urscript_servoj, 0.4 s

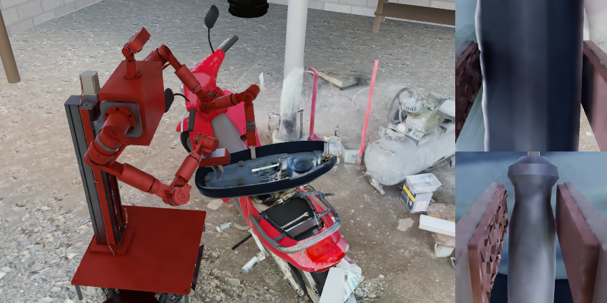R joints 143 -100 -143 -80 40 85 -26, 332 72 708, 23 47 -85, 97 -5 23, 21. L joints -129 -92 -74 80 -7 -111 -22, 481 216 715, 12 -1 -99, -8 100 -1, 40. Camera 548 -1556 1937, -9 82 -56, 99 11 0
servoj([2.4922, -1.7414, -2.4951, -1.3952, 0.6947, 1.4836, -0.4529]) # right
rq_move(199) # right
servoj([-2.2478, -1.6136, -1.2867, 1.4011, -0.1296, -1.9456, -0.3864]) # left
rq_move(147) # left

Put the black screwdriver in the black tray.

servoj([2.5243, -1.7404, -2.4564, -1.4502, 0.7122, 1.5674, -0.4232]) # right
rq_move(255) # right
rq_move(255) # left
